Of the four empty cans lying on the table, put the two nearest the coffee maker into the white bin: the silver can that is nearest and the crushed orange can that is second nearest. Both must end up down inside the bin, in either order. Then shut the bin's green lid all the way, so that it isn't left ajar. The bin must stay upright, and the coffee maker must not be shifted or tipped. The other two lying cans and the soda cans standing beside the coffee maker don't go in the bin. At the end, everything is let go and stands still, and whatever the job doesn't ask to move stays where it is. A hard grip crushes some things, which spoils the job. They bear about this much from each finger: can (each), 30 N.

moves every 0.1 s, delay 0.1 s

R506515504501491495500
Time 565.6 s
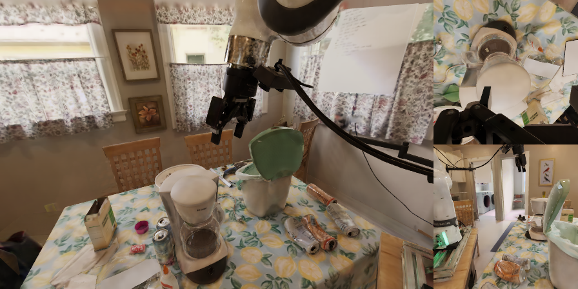C521 R503538354474596505437486424089e625467296

R513531508502483491500
R521550513503473485500
R527562516504467481500
R529568518505464479500
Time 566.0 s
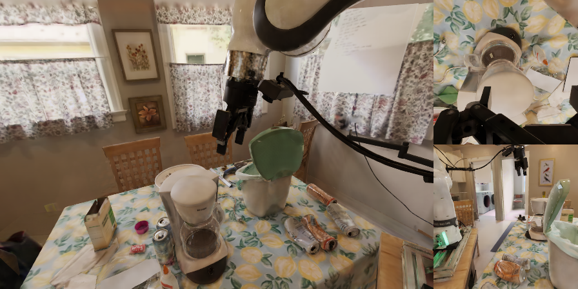C521 R507549357483599503453495412089e622467299

R530569517505462478500
R530568515505461478500
R530566515505461478500
R531564515506461478500
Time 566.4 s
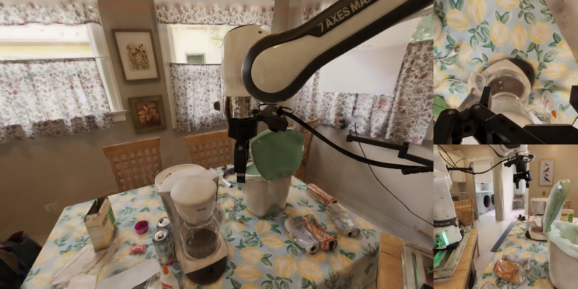C521 R516571362505600507489507401089e614468305

R530564515507461479500
R531563514507461480500
R531563513507461481500
R533560511508460482482
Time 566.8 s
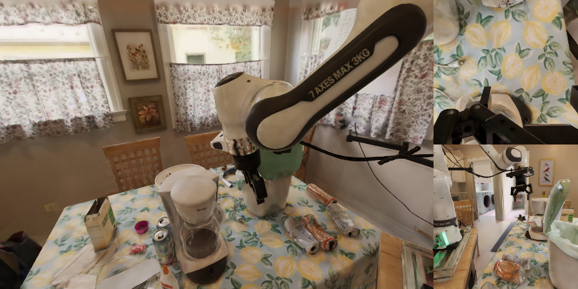C521 R527590367523596519529512405089e606469310

R535558510509460482482
R538555507509460483485
R540553505509460483495
R542550503510460484500
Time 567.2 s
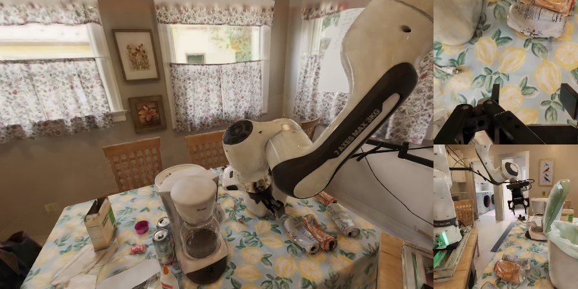C521 R538608371529587539566511426071e600471314

R543548503510461485500
R546546502510462486500
R548544501510463487500
R550541500510463487500
